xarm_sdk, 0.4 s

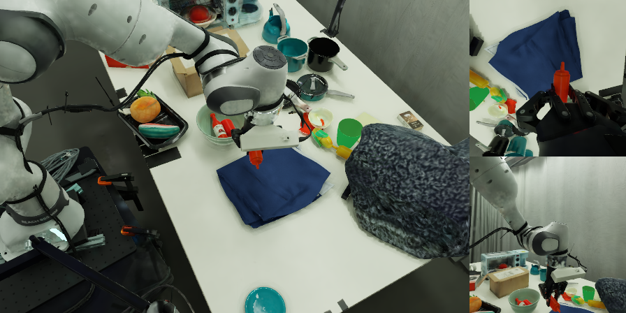R 563 -83 126, 0 8 -100, -95 31 3, 35. Camera 255 -604 929, 25 53 -81, 91 -42 0
arm.set_servo_cartesian([562.5, -82.5, 126.2, 178.4, 4.6, -108.2])
arm.set_gripper_position(339)

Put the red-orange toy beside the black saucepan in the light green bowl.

arm.set_servo_cartesian([556.3, -20.6, 139.4, 179.2, 7.3, -105.1])
arm.set_gripper_position(4)
